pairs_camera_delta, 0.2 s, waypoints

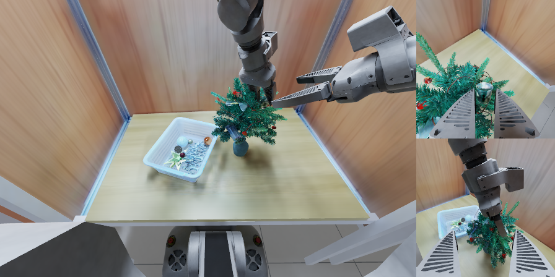R 216 -126 448, -52 -3 85, 69 -61 40, 119. L 205 -140 612, 41 42 81, 74 37 -56, 42. Base. Head 0 44. Camera 679, -1 -71 -70

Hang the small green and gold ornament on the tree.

R: position x=+0 y=+0 z=+0 rotation rx=+0.0 ry=+0.0 rz=-0.1 | L: position x=+0 y=-2 z=-1 rotation rx=+0.0 ry=+0.0 rz=-0.1 grip=+2 | base forward=+0 left=+0 turn_left=+0.0 | head pan=+0.0 tilt=-0.2
